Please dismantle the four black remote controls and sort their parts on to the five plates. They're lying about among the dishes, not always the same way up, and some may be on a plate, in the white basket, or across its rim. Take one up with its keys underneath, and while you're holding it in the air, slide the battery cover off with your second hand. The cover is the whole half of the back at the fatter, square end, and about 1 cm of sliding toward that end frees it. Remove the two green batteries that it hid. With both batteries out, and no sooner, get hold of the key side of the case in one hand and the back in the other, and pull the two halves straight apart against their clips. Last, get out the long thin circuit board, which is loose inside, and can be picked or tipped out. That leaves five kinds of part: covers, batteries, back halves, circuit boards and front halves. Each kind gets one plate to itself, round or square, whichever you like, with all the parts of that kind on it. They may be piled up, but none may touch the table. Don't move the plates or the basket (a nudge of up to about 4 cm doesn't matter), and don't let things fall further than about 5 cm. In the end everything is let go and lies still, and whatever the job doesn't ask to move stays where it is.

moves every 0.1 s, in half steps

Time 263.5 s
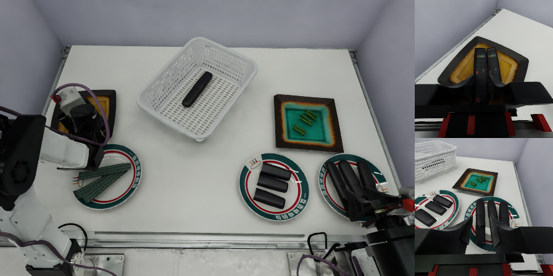C562 R598658294484516597599499516043 L401671356441532574579502562035

L488484509513494506490
L490484510512494504490
L492482507510496503490
L495484506509496502490
L497484508507498501490
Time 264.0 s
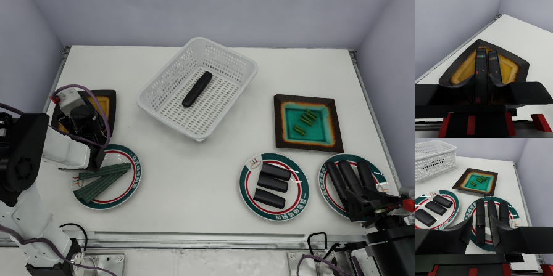C562 R598658294484516597599499516043 L400670356439528574577501564035

L498490506
L500496503
L500498503
hold
hold
hold
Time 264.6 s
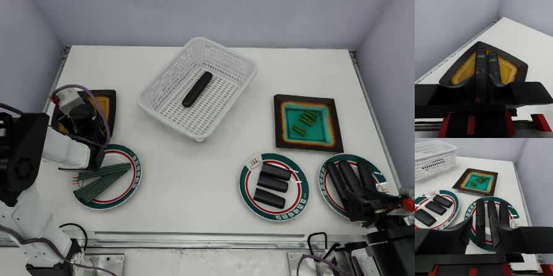C562 R598658294484516597599499516043 L400669356438526574577500564035

R472496513498484499511 L500500503500500500514
R446490526498468496512 L500500503500500500512
R445490525498468496509 L500500503500500500512
R433494526496466502500 L502470501
R431498527493466509500 L503442502
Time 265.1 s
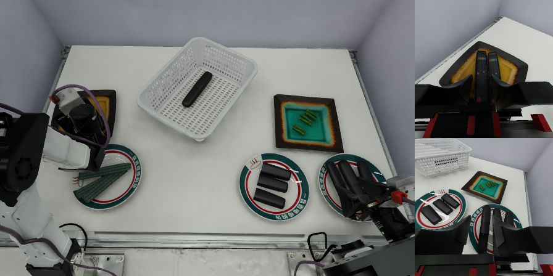C562 R590655299467517593594493534054 L400669356438527574577501564047

R440504521491472511500 L503440502
R447498522494474508500 L520420510500508500511
R457498522493480509500 L535420517496514499511
R447500525491474508500 L549424516488518499508
R443498527493472505500 L564424522486526499500
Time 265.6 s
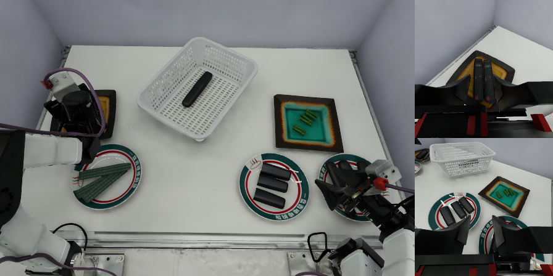C562 R578653303446518582583496555054 L404654359441526577579500561058

R451492530494474501500 L572432521483530499500
R451494530496474499500 L576442519477532500500
R469496524496484499500 L558466510479526501500
R470494525498484499500 L561466510479526501500
R468490531501482496500 L567466509479528501500
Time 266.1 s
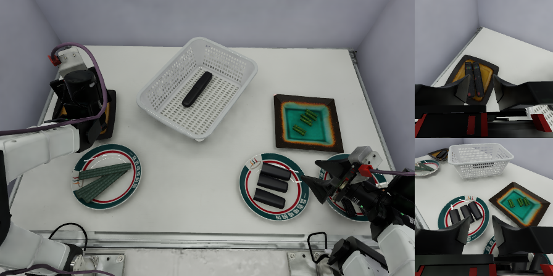C562 R568653306432520571572500569054 L415645363453533582587504549058

R456484537504474495500 L582454516478534498500
R468482531505480494500 L566454514486528499500
R470474538508480493500 L567456512486528499500
R466474540509478492500 L571464510483530499500
R455472541509472492500 L580464515481534498500
